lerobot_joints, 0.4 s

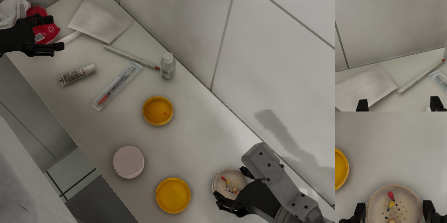R joints 22 62 -42 -98 21 10 62, 341 -153 37, -2 71 -71, 100 2 0, 68. L joints 73 17 -33 -128 -34 -11 -29, 253 333 104, 94 -24 -26, -25 -97 0, 72. Camera 144 -191 699, 27 33 -90, 77 -64 0
{"right_j1.pos": 22.0, "right_j2.pos": 61.6, "right_j3.pos": -41.8, "right_j4.pos": -98.3, "right_j5.pos": 21.0, "right_j6.pos": 9.8, "right_j7.pos": 62.2, "right_grip.pos": 93, "left_j1.pos": 72.7, "left_j2.pos": 16.6, "left_j3.pos": -33.4, "left_j4.pos": -128.5, "left_j5.pos": -33.6, "left_j6.pos": -10.8, "left_j7.pos": -28.8, "left_grip.pos": 100}

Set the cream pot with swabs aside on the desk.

{"right_j1.pos": 22.1, "right_j2.pos": 62.0, "right_j3.pos": -41.6, "right_j4.pos": -98.5, "right_j5.pos": 21.3, "right_j6.pos": 9.8, "right_j7.pos": 62.4, "right_grip.pos": 100, "left_j1.pos": 72.7, "left_j2.pos": 16.6, "left_j3.pos": -33.4, "left_j4.pos": -128.5, "left_j5.pos": -33.6, "left_j6.pos": -10.8, "left_j7.pos": -28.8, "left_grip.pos": 100}
